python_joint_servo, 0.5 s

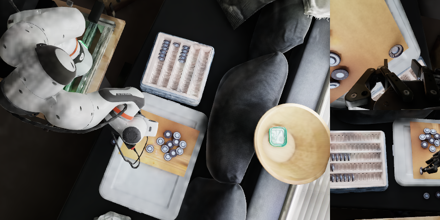R joints -63 43 28 -139 -16 159 -75, 360 -117 -103, -11 38 -92, -78 54 32, 54. Camera 553 -318 1200, -7 20 -98, 94 34 0
arm.servo_j([-1.097, 0.748, 0.496, -2.429, -0.276, 2.783, -1.318])
arm.gripper.move(0.054)

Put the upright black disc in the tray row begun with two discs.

arm.servo_j([-0.434, 0.569, 0.076, -2.527, -0.165, 2.923, -0.438])
arm.gripper.move(0.032)
